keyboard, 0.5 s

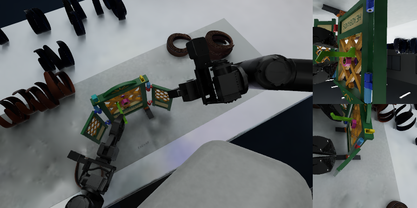R 52 607 290, -44 85 30, 85 28 45, 0. L -135 705 229, 29 1 96, -1 -100 1, 26. Camera 872, 0 93 38, 100 0 0

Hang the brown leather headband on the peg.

L> a9 s21 z2
